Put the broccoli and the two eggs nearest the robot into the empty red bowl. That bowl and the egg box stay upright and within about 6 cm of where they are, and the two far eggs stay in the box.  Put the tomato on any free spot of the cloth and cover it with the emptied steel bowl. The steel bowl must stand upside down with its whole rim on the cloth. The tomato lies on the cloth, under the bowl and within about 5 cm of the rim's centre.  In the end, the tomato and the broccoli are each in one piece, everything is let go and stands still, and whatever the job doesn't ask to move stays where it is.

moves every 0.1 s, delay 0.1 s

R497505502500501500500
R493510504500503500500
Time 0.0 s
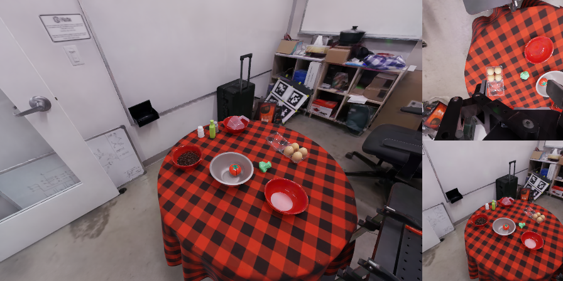C539 R627533351493599511411499454083e665469227

R485522508499506500500
R477533513499510500500
R467547518498514500500
R459558522497516500500
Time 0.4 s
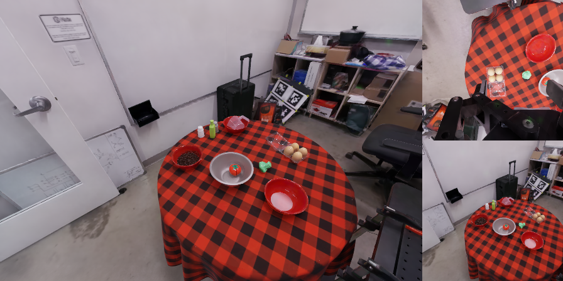C539 R623540353494599512408500460083e662467232

R453567524497519501500
R450572527496520501500
R449574528496521501500
R449574529496522500500
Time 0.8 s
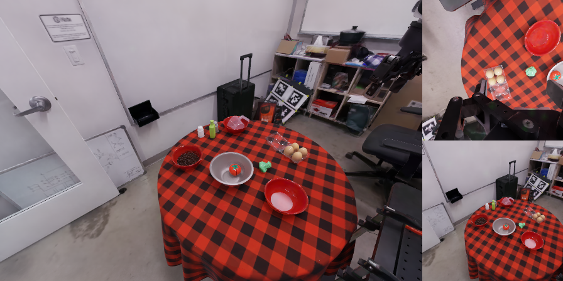C539 R610560359496599510403499477083e654461245

R449574530496522500500
R448574530496522500500
R448573532496522501500
R447573534496522501500
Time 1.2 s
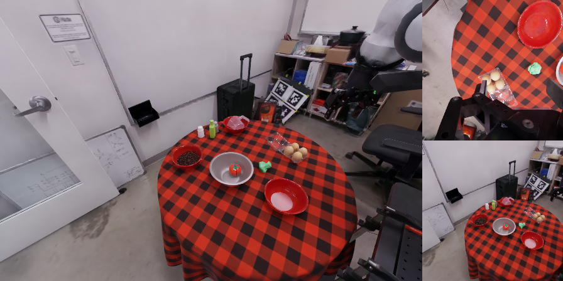C539 R596582365498600508400498497083e641460266

R447574535496522501500
R446575536496522501500
R446576536496522501500
R445576536496522500500
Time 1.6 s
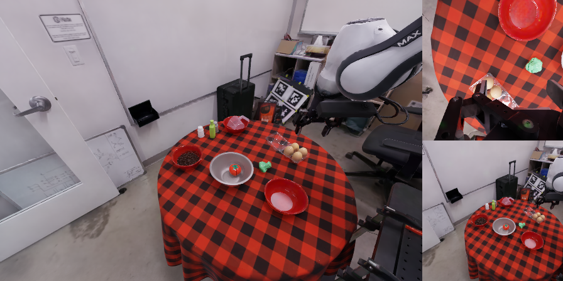C539 R582603373499600505401498517083e626466287

R446576536496522500500
R446575536497522500500
R450568533497520501500
R455561531498518501500
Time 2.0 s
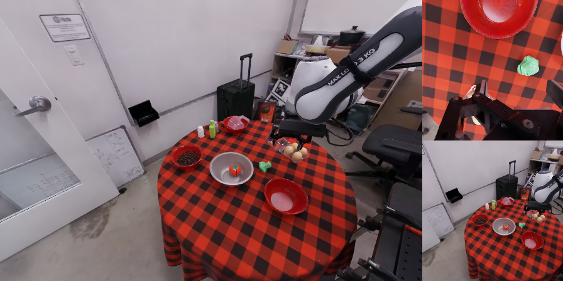C539 R568624380500600502407500536083e612479304

R464547526498515501500
R471536522499512501500
R480522517499509501500
R486512512500506501500
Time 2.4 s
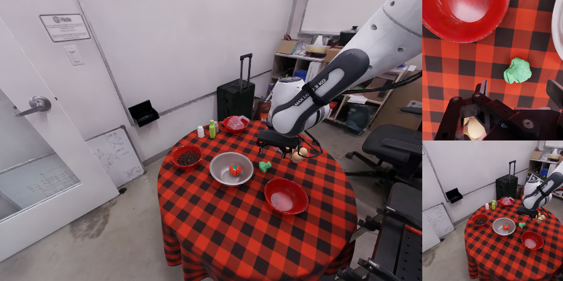C539 R560637385500600500411500546083e604490312

R491504508500504500500
R493500505500503500500
R495498503500503500500
R496498502499503500500
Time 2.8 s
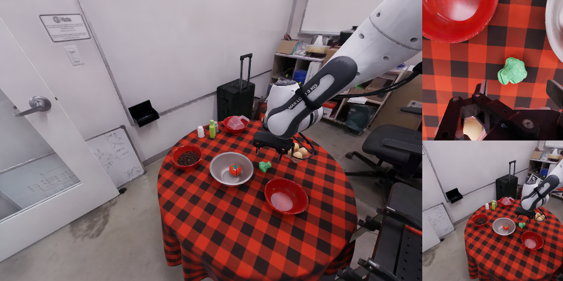C539 R558638386500600501412500547083e603493314

R497499502499503500500
R498499502
hold
hold
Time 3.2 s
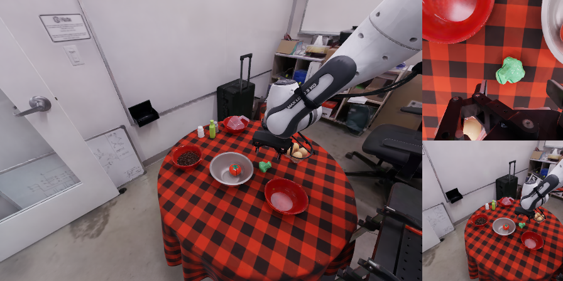C539 R558638387500600500413499548083e603493313

hold
hold
hold
hold
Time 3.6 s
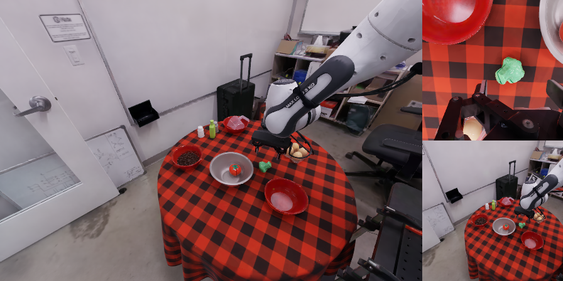C539 R557638387500600500413500549083e602494314

hold
R501506500
R501512501
R501524503
R501533505
R501536507
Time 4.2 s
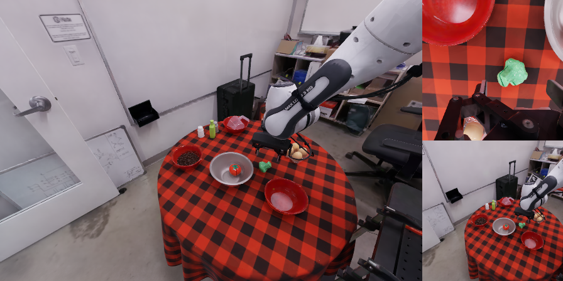C539 R558642386501600498413502550083e601497315

R500535509
R499530509
R498523508502499502500
R498518507502499502500
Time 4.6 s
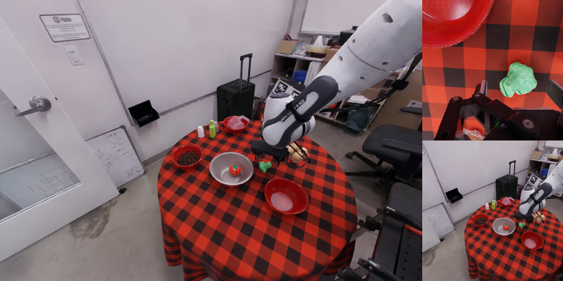C539 R559652387502600498413503550083e599503318

R498515506502499502500
R498511506502499502500
R498509505502499502500
R498505505502499502500
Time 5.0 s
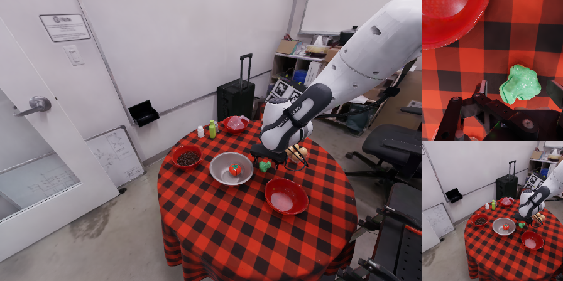C539 R559655387502600498413503550083e598506319

R498503505502499503500
R498501504502499503500
R499501504501499502500
R499500503501499502460
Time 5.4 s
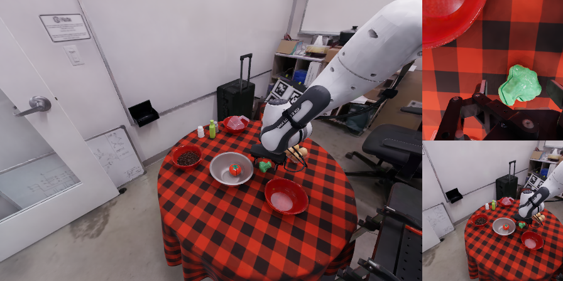C539 R559656387502600499413502550083e598507319

R499499503501499502460
R499499503501499502460
R499500501501498502460
R498500500500498502460
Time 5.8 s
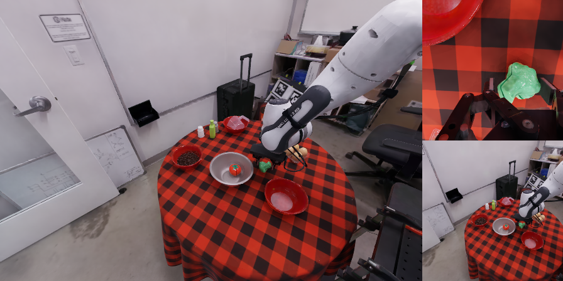C539 R559656389501600500414501550056e598507320

R498501499500498502460
R500497497500499501460
R501493495500499501460
R502487493
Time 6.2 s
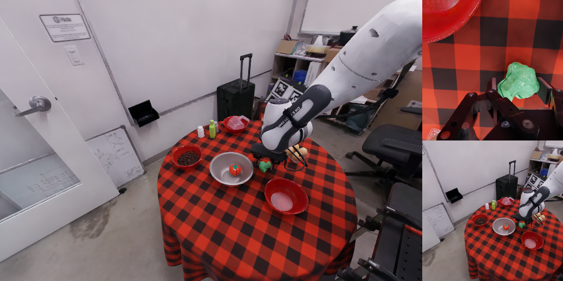C539 R558656389500600500413500549056e599506320

R504481491
R504471491
R505462491
R505450491
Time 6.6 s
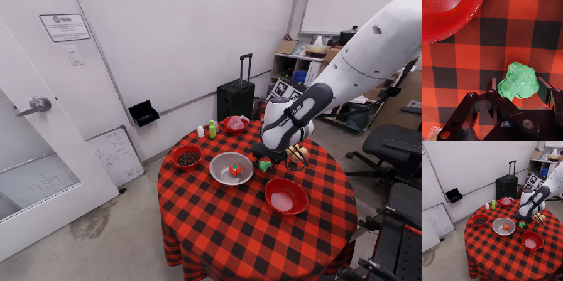C539 R558653389499600501413499549056e599503319

R506441490
R507452488
R508465487
R509480487498500498490
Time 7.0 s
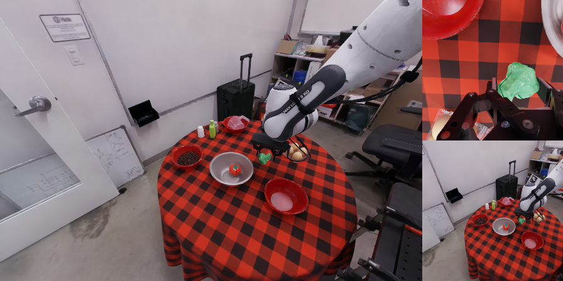C539 R557640390498600502413497549056e602497316

R509490488498500497490
R508494489498500497490
R506493492
R504493496
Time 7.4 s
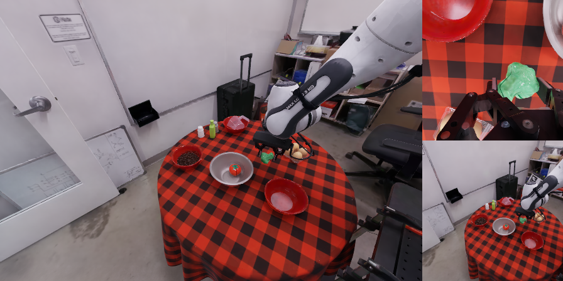C539 R559640387499600500413499549056e603494314

R502494498
R501496500
hold
hold
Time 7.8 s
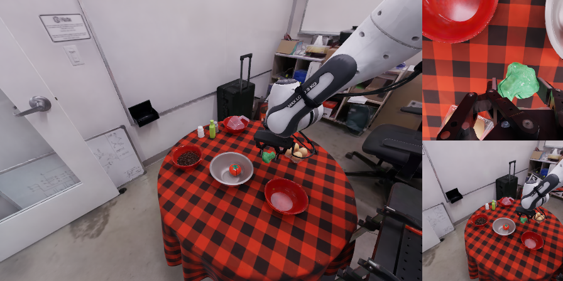C539 R559637386500600500413500549056e603493313

R500502501
R500502501
R499502501
R499502502
R499502502
R499502502
R499502502
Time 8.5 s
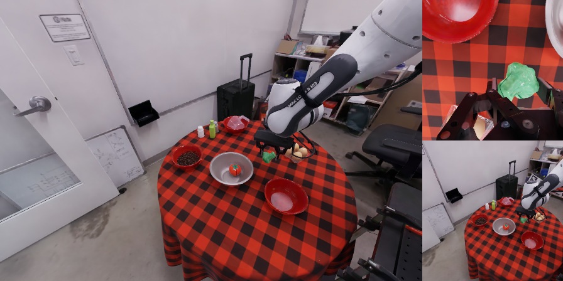C539 R560637386500600500413500549056e603492313

R499502502
R499499495
R500496489500498500490
R500492472500497500490
R501488457500495501490
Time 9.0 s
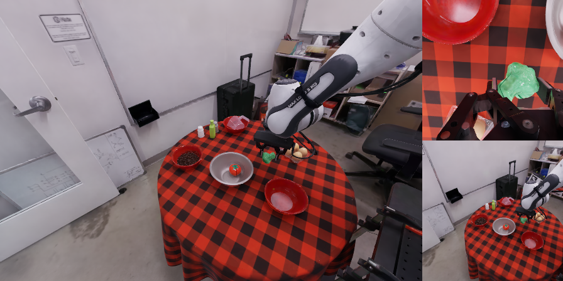C539 R559638384501600499412501548056e602491311

R502486436501494501490
R502486420501492501490
R504487408501491501490
R504488401501491502490
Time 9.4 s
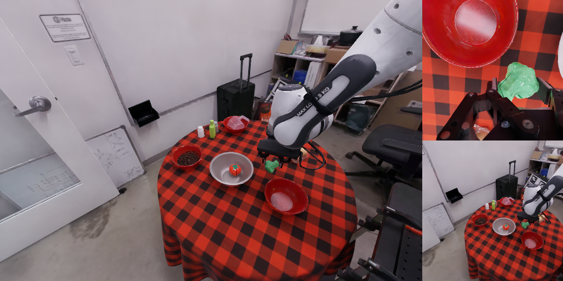C539 R559637366502600499409502542056e602486305

R506499411501492502490
R508510422501493502490
R509525450502495502490
R508537473502497502490
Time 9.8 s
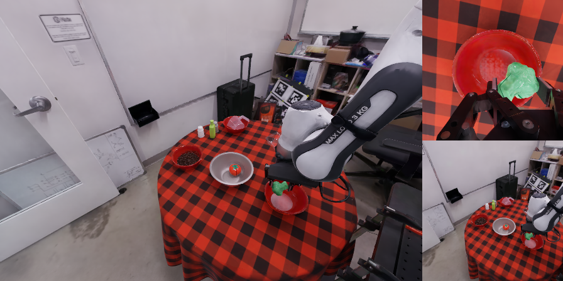C539 R560640341501600498406502535056e601481298

R505537491
R502536500
R500531503
R497525504
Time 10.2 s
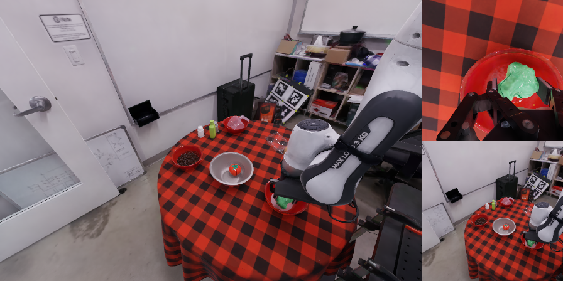C539 R563649338502600499406502534056e597485300

R495518505
R495513504
R494508504
R495505504
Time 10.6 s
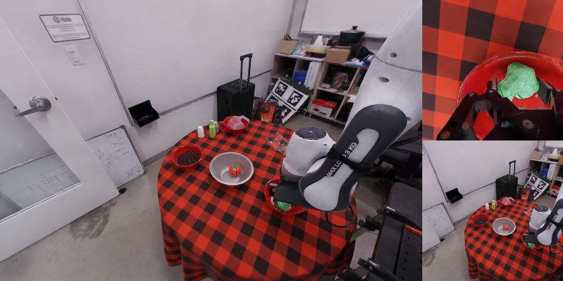C539 R563654338502600500406502534056e594489302

R495503504500500502515
R495503504500500502515
R495503504500500502515
R496503504500500502509
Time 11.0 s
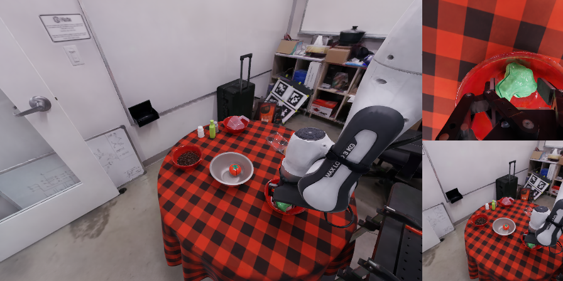C539 R563654338502600500406502534069e594490303

R497503503
R498502503
R499502502
hold
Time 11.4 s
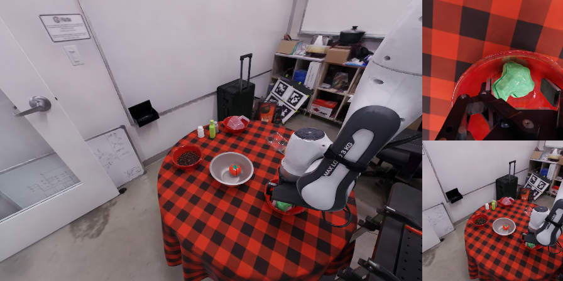C539 R562655339500600500406500535071e595491304

hold
hold
hold
hold
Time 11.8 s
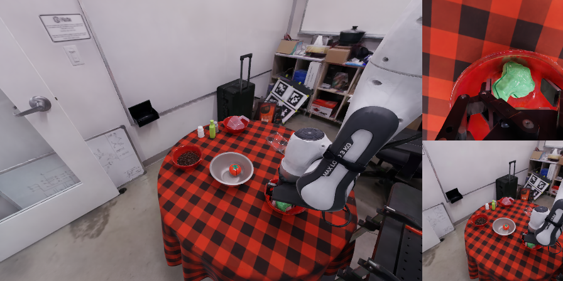C539 R562655339500600500406500534071e595491304

R500492499
R501485499
R501469499
R501453499
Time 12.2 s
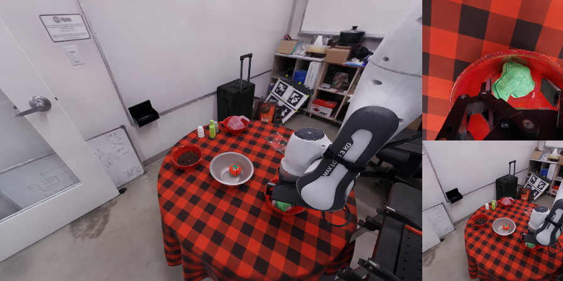C539 R561655339500600500406500534071e595490304

R512438509
R523428519499499499500
R540441538499497499488
R553459553499496499488
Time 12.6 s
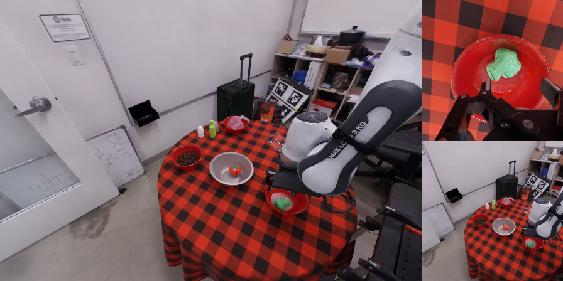C539 R562640347498600501405498532068e603482301

R562477562498495498490
R563491567498494498500
R558497570498493498500
R552500572498493498500
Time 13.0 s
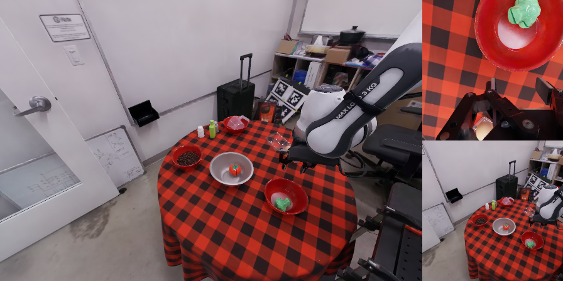C539 R580633367498600501404498528058e614479305

R548506571498493498500
R545510569498493498500
R538515560498494498500
R531518551498495498500
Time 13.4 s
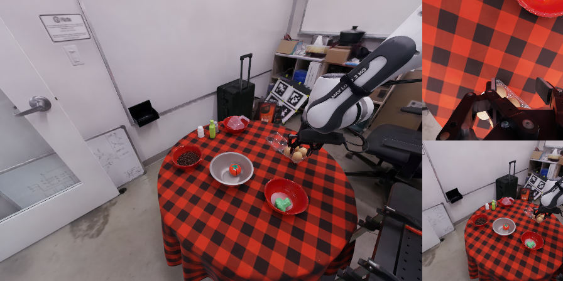C539 R593634386498600502403498522058e620483313

R520517536498496498500
R512514525498497498500
R505509515498498498500
R503505508498498498500
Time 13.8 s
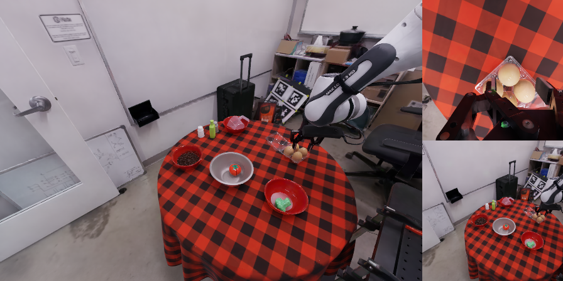C539 R600638398499600502402498519058e622489320

R502502504
R502500501
R503499500
R503499499
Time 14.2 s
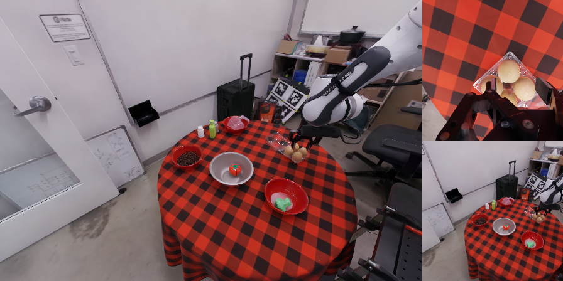C539 R600639399499600502402498519058e622491321

R503499499
R503499499
R502500500
hold
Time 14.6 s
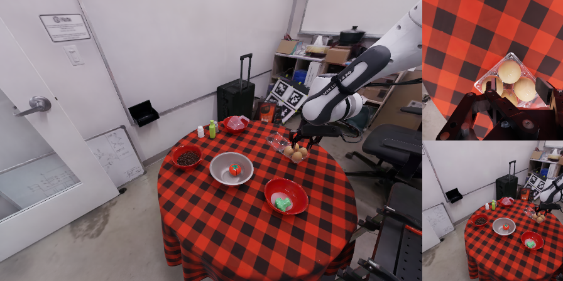C539 R601639399500600500402500517058e622491321

hold
hold
hold
R500506499
R500512499
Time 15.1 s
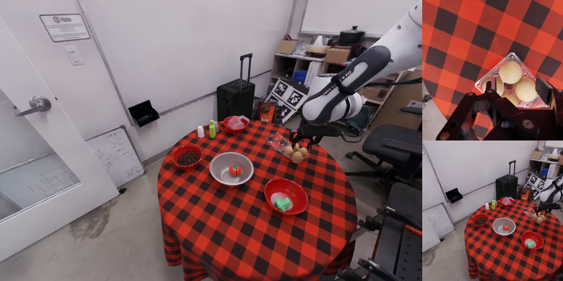C539 R601639399500600500402500517058e622491321

R500521499
R499527500
R498528502
R498526503
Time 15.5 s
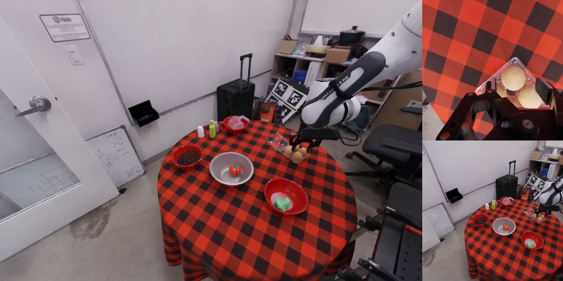C539 R601645397501600498402501518058e621494323

R497522504
R497518505
R497513505
R497509505
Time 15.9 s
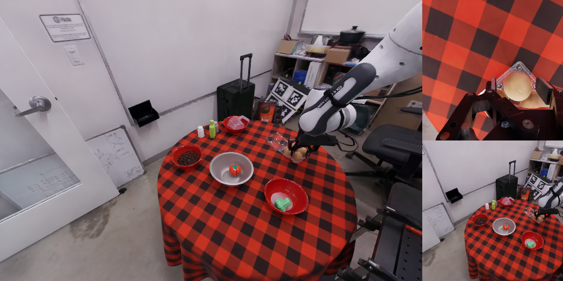C539 R602651397501600498402502517058e620498326

R497505505
R497502504
R497500504
R497500503
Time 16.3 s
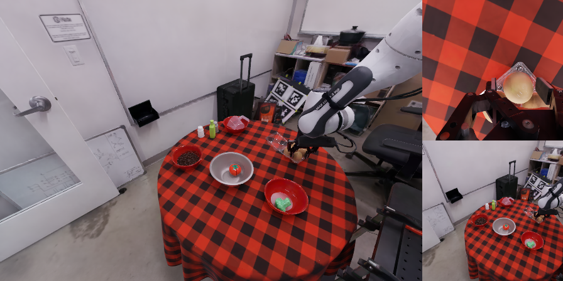C539 R601652398501600498402502517058e620499327

R497500503
R497501501
R498500500501501501460
R498499499500501501460
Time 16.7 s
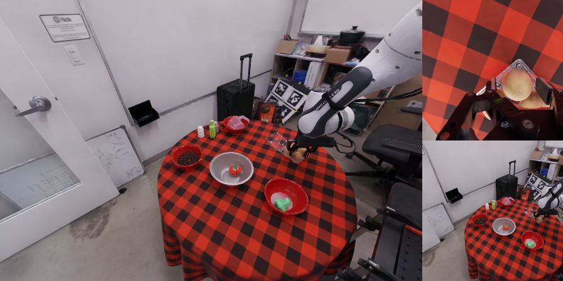C539 R601652399501600500402501518055e620500327

R498499498500500501460
R498498498500500501460
R499494496500500501460
R500490494500500501460
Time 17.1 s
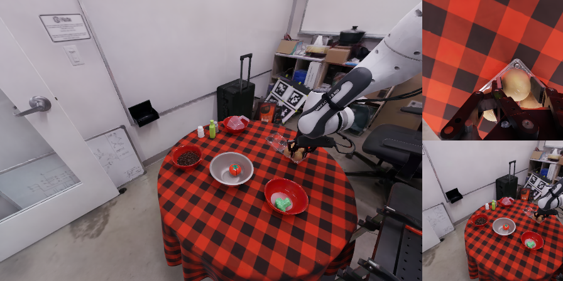C539 R601652399500600500402500518043e620500327

R501483492500500501460
R501477490
R501465490
R501455490
